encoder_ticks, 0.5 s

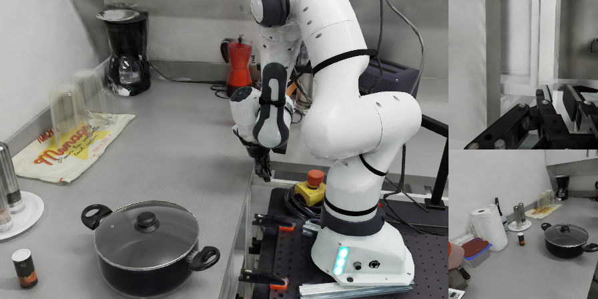R joints -54 39 -10 -127 -58 165 -2, 214 -458 -19, -25 -23 -94, 1 97 -24, 21. Camera 112 862 834, 16 -85 -50, -98 -18 0
1437,2495,1936,606,1394,3929,2025,21

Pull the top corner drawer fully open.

1436,2534,1931,637,1391,3940,2024,50
